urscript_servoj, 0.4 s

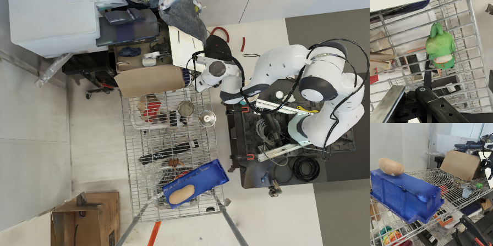R joints -53 29 24 -125 -27 157 -86, 518 -262 107, 11 -4 -99, -97 20 -11, 65. Camera 633 78 1524, 0 -9 -100, -100 4 0
servoj([-0.9244, 0.5143, 0.4163, -2.1876, -0.4760, 2.7482, -1.4993])
rq_move(67)

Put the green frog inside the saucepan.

servoj([-0.9873, 0.5836, 0.4600, -2.1246, -0.4784, 2.7454, -1.6669])
rq_move(66)
